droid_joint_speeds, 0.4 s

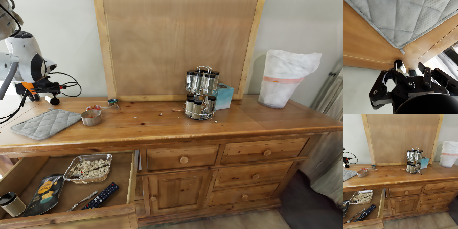R joints -1 47 30 -92 -18 161 -8, 718 374 67, 33 40 -85, -67 74 8, 77. Camera 98 -328 369, 88 5 -48, 8 -100 5

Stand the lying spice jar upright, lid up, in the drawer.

[0.01, 0.29, 0.14, 0.43, -0.03, -0.20, -0.41, 0.13]
